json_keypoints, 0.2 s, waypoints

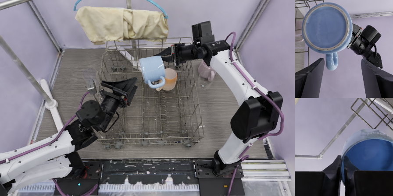R 387 -44 318, 29 83 -48, -76 -10 -64, 5. L 255 53 318, 91 -41 5, -8 -4 100, 59. Camera -111 -6 856, 50 1 -87, -1 -100 -1
{"right": {"points": [351.9, -143.3, 375.5, 396.5, -42.9, 325.5, 377.6, -45.5, 309.6]}, "left": {"points": [145.6, 101.9, 311.0, 252.0, 51.5, 356.7, 258.0, 54.5, 278.5]}}

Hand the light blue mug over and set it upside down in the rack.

{"right": {"points": [348.2, -142.8, 397.1, 389.3, -37.7, 355.0, 374.6, -39.3, 341.6]}, "left": {"points": [145.4, 103.3, 312.1, 251.8, 53.1, 358.4, 257.7, 55.6, 279.0]}}
